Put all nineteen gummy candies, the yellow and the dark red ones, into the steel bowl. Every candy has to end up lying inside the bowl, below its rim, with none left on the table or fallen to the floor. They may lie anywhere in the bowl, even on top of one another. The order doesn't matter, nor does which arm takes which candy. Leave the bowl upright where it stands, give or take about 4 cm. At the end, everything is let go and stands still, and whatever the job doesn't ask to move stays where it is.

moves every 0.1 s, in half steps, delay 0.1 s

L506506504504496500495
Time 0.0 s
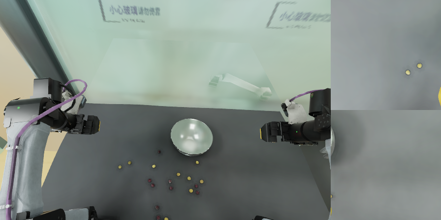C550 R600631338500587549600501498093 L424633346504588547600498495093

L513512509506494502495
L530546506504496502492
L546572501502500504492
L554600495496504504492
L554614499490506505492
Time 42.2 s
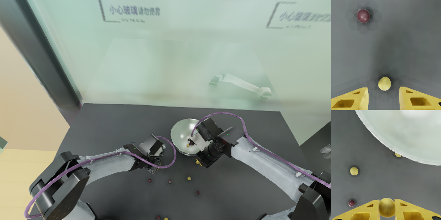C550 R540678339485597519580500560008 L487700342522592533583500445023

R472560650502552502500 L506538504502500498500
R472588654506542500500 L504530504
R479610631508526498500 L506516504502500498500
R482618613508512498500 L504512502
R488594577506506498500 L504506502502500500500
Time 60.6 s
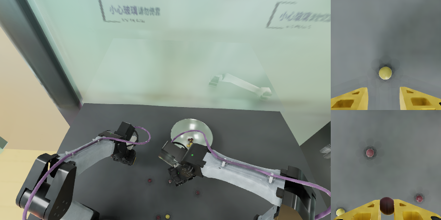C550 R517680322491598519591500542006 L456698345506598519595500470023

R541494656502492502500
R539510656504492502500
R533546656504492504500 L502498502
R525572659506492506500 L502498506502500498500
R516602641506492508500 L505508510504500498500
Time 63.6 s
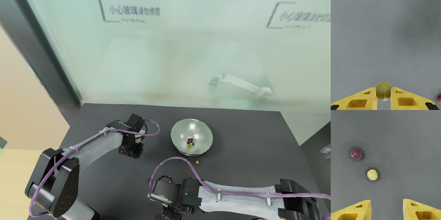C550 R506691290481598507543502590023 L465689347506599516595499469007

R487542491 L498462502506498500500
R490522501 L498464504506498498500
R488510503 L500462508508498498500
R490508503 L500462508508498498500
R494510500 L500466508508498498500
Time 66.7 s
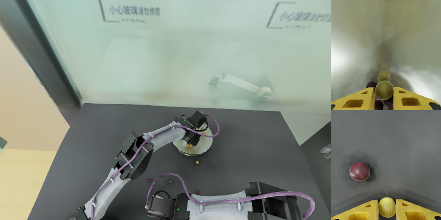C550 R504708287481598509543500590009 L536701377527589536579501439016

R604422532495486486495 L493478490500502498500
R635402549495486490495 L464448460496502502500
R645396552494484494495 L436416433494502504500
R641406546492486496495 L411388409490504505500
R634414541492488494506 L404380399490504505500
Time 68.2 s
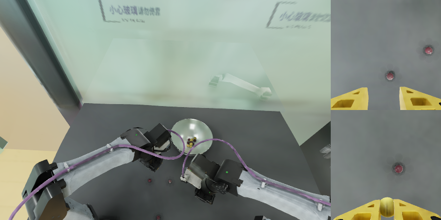C550 R535683306483598510544499590006 L486678331512597521579504438023

R502494496 L496618472494504492500
L501592476492504494500
L513550487496504492500
L516534491496504494500
L513528489494504494500
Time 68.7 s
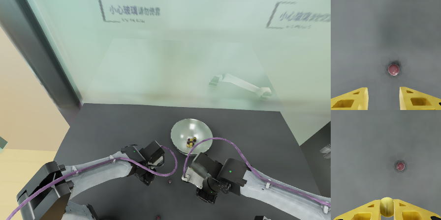C550 R536682305482598508543500590006 L481695326510598518578504438023

L509526487492504496500
L507528486492504498500
L505528486492504498500
L503524486492502498500
L503514490
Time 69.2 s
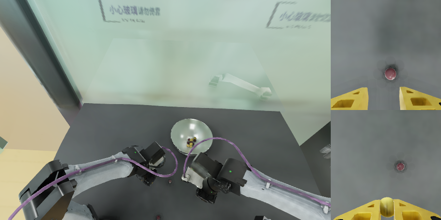C550 R536682305481598508543500590006 L482697325511598517578502438023

L506504496
hold
hold
hold
hold
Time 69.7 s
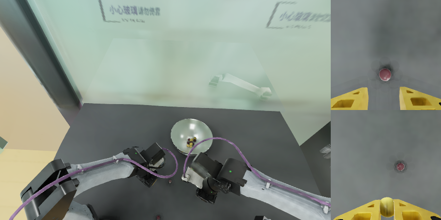C550 R536682305481598508543500590006 L483698324512598515578500437023

R501492514500500498500 L502510504502500498500
R504486528 L509520510506500496500
R502474576500520498500 L508536508504500496500
R504472612496540496500 L506544506
R502482644496564496500 L504540504
R501494658498580500500 L502532504502500498500
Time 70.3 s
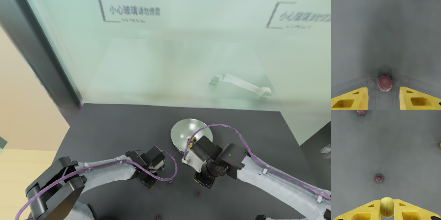C550 R534675320480597514556499583006 L483705324512598515578500437023

R501520660498586500500 L504520504
R499540664498588500500 L504514504502500498500
R497570664502572500500 L502508502
R491592669506556502500 L500506500500500500500
R496616650506532500500 L500506500
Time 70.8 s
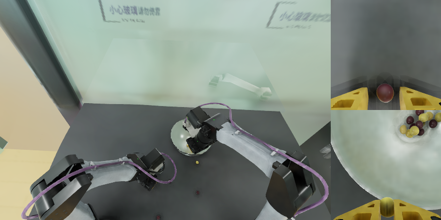C550 R533680352487597520588502547006 L482708324512598515578500437023

R495630634506514498500 L500506500
R499610592504504496500 L500506500500500500495
R499586560504502496500 L498506500500500502495
R502550528502500496516 L496504496498502502492
R503530514502498496516 L492500492496502504492
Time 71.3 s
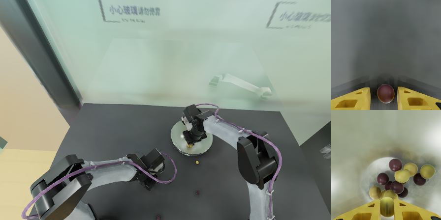C550 R534699371490598520593502537009 L483708324512598516578500437018

R508498494498500494512 L487488491494504506492
R511476477496502494500 L481474489490506509494
R514432465506506496500 L475446513491506511495
R516390457518510499500 L470418540489508511495
R521362445544520508500 L479380557496504504495
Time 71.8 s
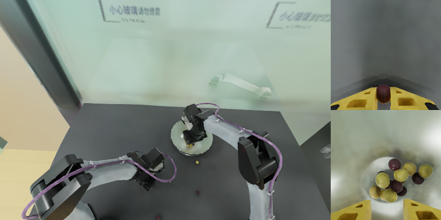C550 R534695370490597522593501537023 L481706324509599512577500436007

R520364433563528515500 L483360549498502502495
R522404419567530516500 L493380526502504500506
R518430431571532518500 L499398518506502496500
R517462445563528517500 L492436504
R515478453555526515500 L488458501
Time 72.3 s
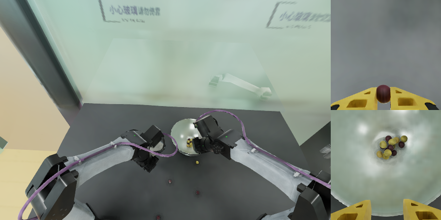C550 R539673351486584553596498527023 L483687334512598515578500437007

R508492471547522513500 L488468499
R505502480541520514500 L490468503
R503512490537518512500 L494468504
R504516496533516512500 L496470506504502496500
R502514502531514512500 L498480504
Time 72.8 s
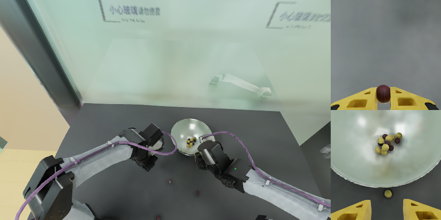C550 R541676342487570570598498520023 L481684334512598514578500437007

R500512506529512512500 L498492502
R498510508529512514500
R497512510529512514500
R497514510527510513500
R495516510525510513500
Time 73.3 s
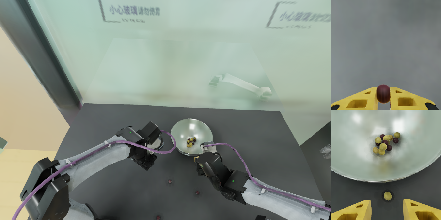C550 R541681341487562578598499517023 L481682334513598515577500436007

R495524512521508511500
R495532512517508509500
R497540512514506507500
R497544514512506507500
R499546512508504504500
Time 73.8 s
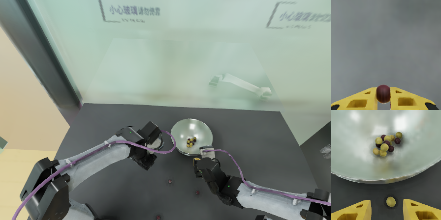C550 R540688342486556582599501516023 L481682334513598515577500436007

R503546512508504502500
R506538508506504500500
R514536501502504498500
R514520501504504498500
R512514499
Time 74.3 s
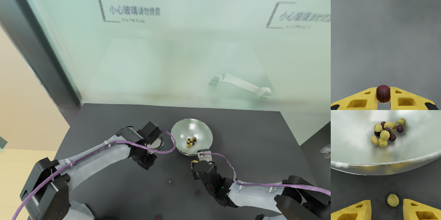C550 R540696343487557581599500515023 L481682334513598515577500436007

R512512497
R512514497
R514514495
R514514495
R512510497
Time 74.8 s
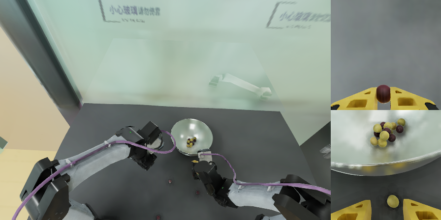C550 R540697343487556582599501515023 L481682334513598515577500436007

R506502502
R502496504
hold
hold
hold
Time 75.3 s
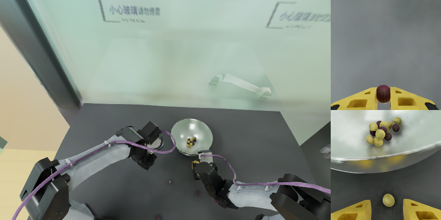C550 R541697343488555583599500514023 L481682334513598515577500436007

hold
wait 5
R495506510502500504500 L517500513
R487508521506498508500 L531498526502498500500
R487524527506498508500 L573492558510496493500
R490532529504498508500 L605486580515496489500
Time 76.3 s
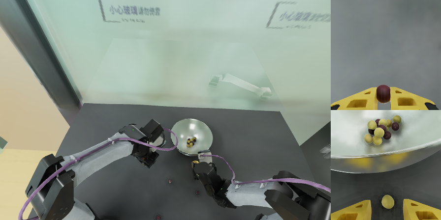C550 R541700344489555583599499513023 L484682338513598515577500437007

R489532521502498506500 L634480603525496483500
R489526515502498506500 L648478614533496476500
R488516509502496508500 L648490614535496474500
R490514507500496506500 L646500614537494476500
R492508502 L642530610531494482500
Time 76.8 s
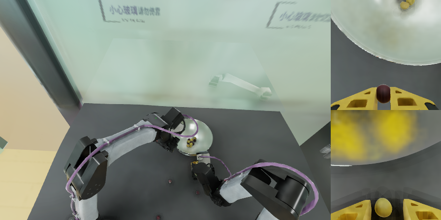C550 R542707347491555583599498512023 L509680357524594526577497437007

R494510498 L640554606527494486500
R496510496 L627586595520494491500
R496510496496496500500 L613606586516494495500
R496510496494496500495 L581590562512494497500
R498512496494496500495 L558564543512494497500
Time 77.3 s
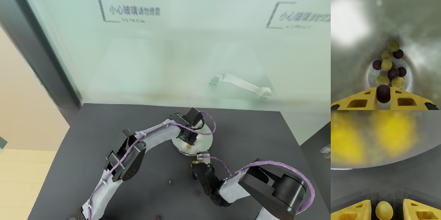C550 R541707347490554584599499512022 L533697375529590533578498437007

R500514492492496496492 L533524522512496497515
R503514490490496495492 L525498517512496497515
R513506481485494489493 L508470500510496497512
R523496473479490485494 L495452482506498500500
R564472458475486483495 L475424443504500504500
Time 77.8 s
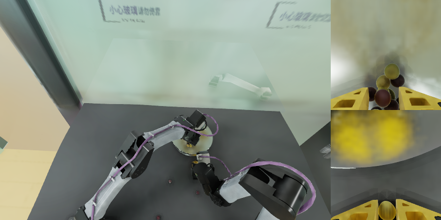C550 R541707346489556582599499514009 L537703378529590534578498438022

R599452446475484485495 L457392408502502506500
R621428449484488493495 L445366375502510506500
R618420453488492497495 L440360363502516506500
R581418476496496500506 L428390350499520510500
R546420491504498504500 L419422344493524516500
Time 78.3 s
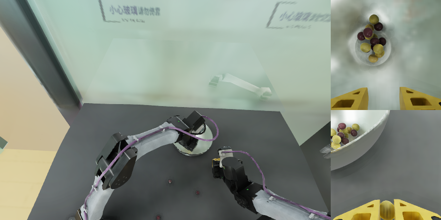C550 R563689343491556582599499512007 L529684359529591530574498433023

R510454497 L413456337489528521500
R494464502502494502500 L411470333489532523500
R492474502 L411482331489532521500
R490472505504496504500 L413488331491532519500
R490468507506496506500 L419504334491530515500
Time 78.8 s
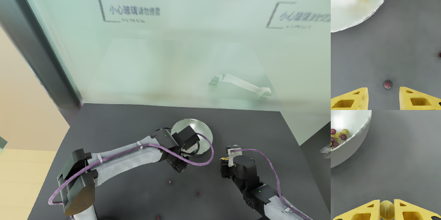C550 R568685341492558581599498512007 L514674329524595520562501422023

R490468509506496506500 L423520338491528511500
R492470508506498504500 L432546350492522506500
R494480506 L442564357492516500500
R498492502 L455590382496510498500
L473608405498506492500
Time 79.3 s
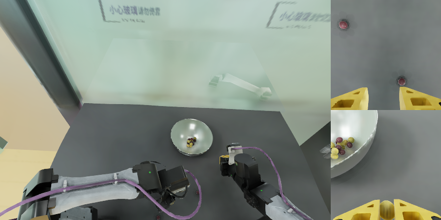C550 R567682342490556582599499513007 L500681297519598510545500411023

L477598443500502496500
L478580471500500500500
L496540492
L502522498504498494500
L500516498
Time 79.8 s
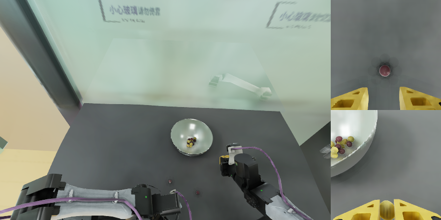C550 R567682342490556582599499513007 L495696287517598507541499409023

L494514498
L492514496
L490514497
L492510498
L496504500
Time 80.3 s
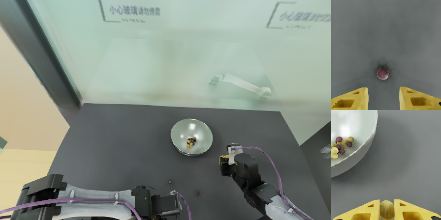C550 R567682342490556582599499513007 L495698287517598507542499409023

hold
hold
hold
L500496502
L500496502
L500498502
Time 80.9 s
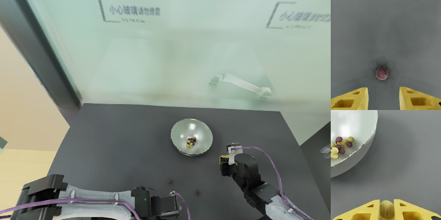C550 R567682342490556582599499513007 L495699286518598507542499409023

hold
hold
hold
hold
R497504490488498497500 L506510504500502498500
R497508482478498493500 L514520505502502494500
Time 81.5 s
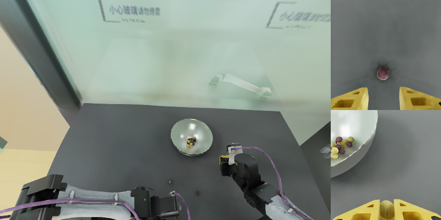C550 R567681342490556582599499513007 L495698287518598508542499409023

R475484489451490487500 L512536505
R454468497429482482500 L510548505
R429472524415476481500 L504550506500502502500
R421506528405472479500 L500546504
R427556524407472477500 L500534504500502504500
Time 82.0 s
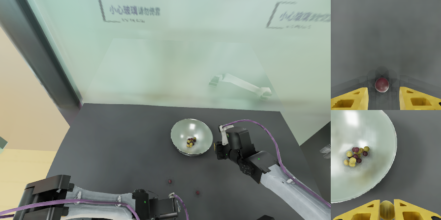C550 R557667352488574566598498521007 L495704287520598508542499409023

R435578520411472477500 L498528502
R429616528425472480500 L498522502500502506500
R420640542435474484500 L494518502498502506500
R422660542459482490500 L494516502498502506500
R430662542480490495500 L496514502498502506500
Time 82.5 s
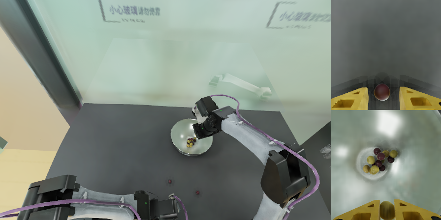C550 R540680370488594531594501534007 L495707287520598508542499409023

R459630514488496497500 L494514502498502506495
R472600510492498498500 L494514502498502506495
R490568495490500497515 L488512501499502510492
R499552482488500495515 L484506499499504510492
R510522463484502493512 L472486502499508514493
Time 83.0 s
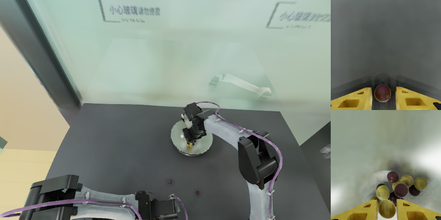C550 R533697374489596525593501537016 L494708287518598508542500409015

R519496451483502491500 L458466504497512516494
R524460421481500489500 L434432530495516516495
R524426393483498491500 L417398553493518512495
R523402363488490493500 L418378575494514502495
R523406340488484493500 L418378577492512500495
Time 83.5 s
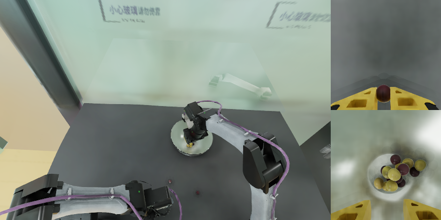C550 R533689368489596524592501539023 L485699295514599509540503409007

R527438326485478491500 L445400555494506498506
R528466322483476489500 L474420535496502494500
R526500320483474489500 L492450504494506494500
R522518325487474491500 L500468492494506494500
R515554339492476494500 L499476488494506496500
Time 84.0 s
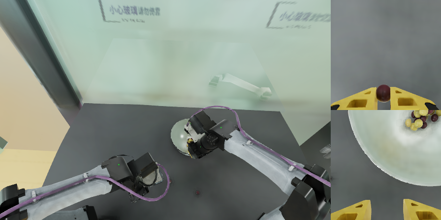C550 R533672339483595525585502553023 L478685308516598512544504410007

R510580355494478496500 L503478488494506494500
R510614391494486496500 L505476490494504494500
R506632424496492498500 L505476490496504494500
R513616453496498494500 L506480492496502494500
R522592467493500490500 L502488494
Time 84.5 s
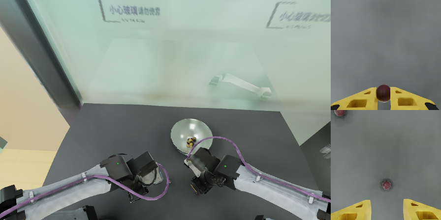C550 R536689313482597517576502565023 L478683307517598510542502409007

R515552485496502492500 L500496496
R513538489496502492500
R517532487495502490500
R519532485493502488500
R523534483493502488500
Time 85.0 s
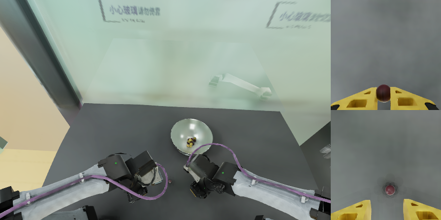C550 R535694312481597518575503566023 L478682306518598508541500409007

R523534481493502488500
R521528485493502488500
R514514491498502492500
R508506498
R506502498
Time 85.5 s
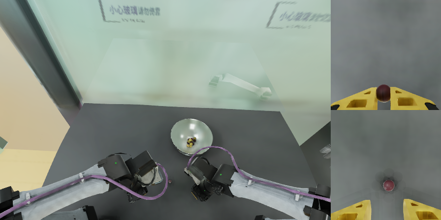C550 R537698310485598515576501565023 L478682306518598508541500409007

R506502498
R504500498
hold
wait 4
L509492512
L519484523
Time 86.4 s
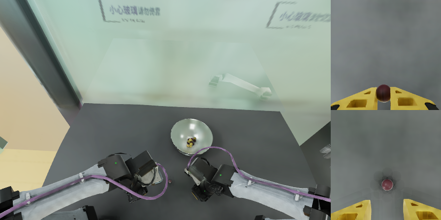C550 R538698310486598516576501565023 L478681307518598508542500409007

R498498502 L549470559504494496500
R494498504502500504500 L573462586506488494500
R490508507 L594466613509478487500
R488520509504500506500 L609472628513470483500
R490536509504500506500 L614488636517462477500
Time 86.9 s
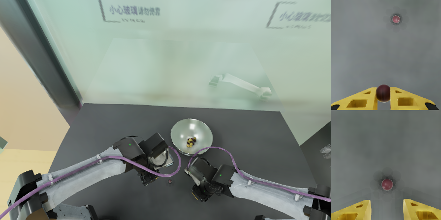C550 R538698310486598516576501565023 L490674322521597513548501412007

R488550509 L618498642521456475500
R490546507502500502500 L614512642521452473500
R488538507 L614520644523452475500
R488524509502500504500 L610534642521456477500
R492520508 L606544638519460479500
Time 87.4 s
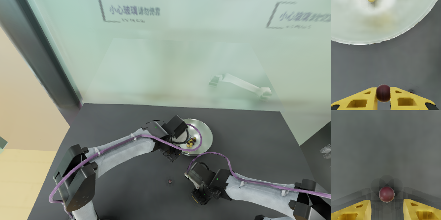C550 R539706309487598515576500565023 L512677346528593525567500425007

R494514506500500502500 L599562633515468485500
R496510506 L595576629513474489500
R494506506 L587596621510482495500
R494504506 L576610614508486500500
R494504504500500502495 L553590585506490500500
